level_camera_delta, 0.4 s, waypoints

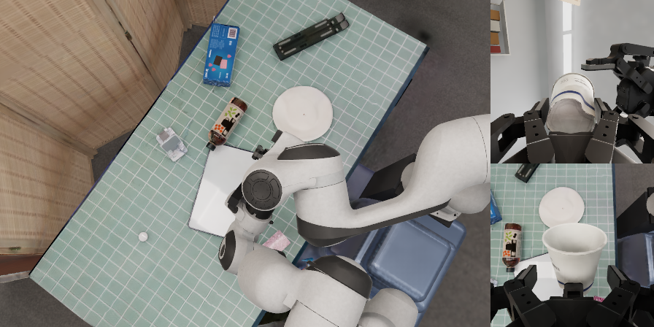R 94 1000 173, 21 93 30, 84 -1 -54, 85. L 95 1029 171, 41 -64 65, -34 -77 -54, 55. Camera 1371, 0 99 17, 100 0 0

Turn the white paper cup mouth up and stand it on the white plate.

R511510510498498502500 L500500500500500500499
